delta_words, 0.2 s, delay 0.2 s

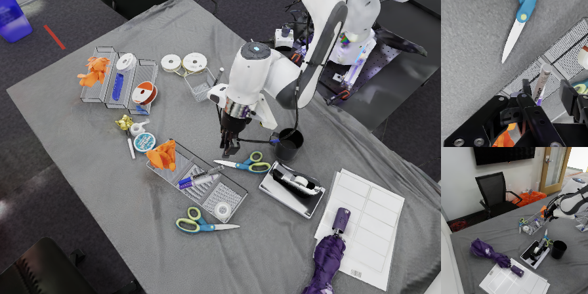R 12 817 405, -19 94 -28, 18 -24 -95, 38. Camera 950, 0 89 45, 100 0 0

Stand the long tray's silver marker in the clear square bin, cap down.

R right 2 down 14 near 15 tipnear 3 cw 4 tipleft 1 close 1
